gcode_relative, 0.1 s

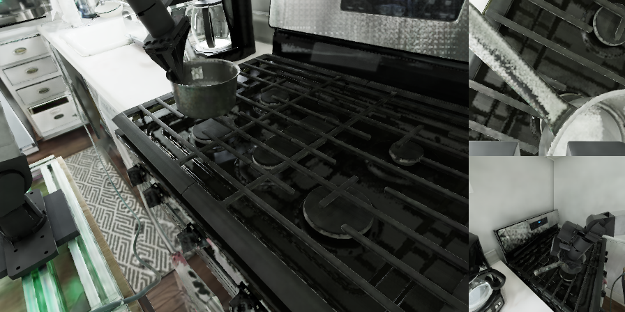R 380 77 125, 37 3 -93, 42 -89 14, 6. Camera 134 -509 364, 41 67 -61, 79 -60 -13

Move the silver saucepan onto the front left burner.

G91 G1 X-0.1 Y1.7 Z-2.5 A0.0 B0.0 C0.0 S0.0
